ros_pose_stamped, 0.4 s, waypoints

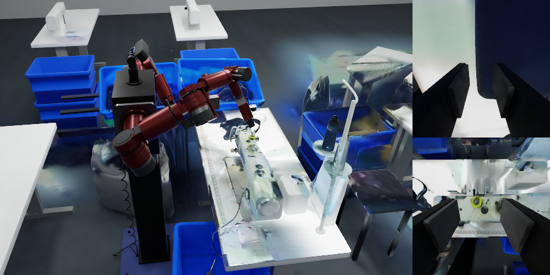R 518 -151 331, 40 0 -91, 0 -100 0, 49. L 400 418 21, 4 0 -100, 100 6 4, 27. Camera 116 -1555 1228, 11 82 -56, 99 -14 0
right_pose: {position: {x: 0.5182, y: -0.1511, z: 0.3314}, orientation: {x: -0.978, y: -0.001, z: -0.207, w: 0.002}}
right_gripper: {position: 0.0486}
left_pose: {position: {x: 0.3997, y: 0.4178, z: 0.0206}, orientation: {x: 0.684, y: 0.729, z: 0.012, w: 0.014}}
left_gripper: {position: 0.0271}

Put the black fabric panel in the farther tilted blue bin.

right_pose: {position: {x: 0.5183, y: -0.1511, z: 0.3314}, orientation: {x: -0.978, y: -0.001, z: -0.207, w: 0.002}}
right_gripper: {position: 0.0481}
left_pose: {position: {x: 0.3995, y: 0.4177, z: 0.0136}, orientation: {x: 0.683, y: 0.730, z: 0.011, w: 0.014}}
left_gripper: {position: 0.0261}
